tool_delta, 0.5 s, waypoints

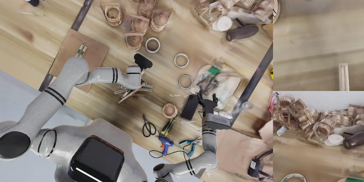R 371 764 -62, 23 58 78, 96 -1 -27, 66. L 6 917 23, 4 100 -2, 79 -5 -61, 9. Camera 961, 0 100 -6, 100 0 0

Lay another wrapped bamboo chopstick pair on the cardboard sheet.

L503499469500500500491
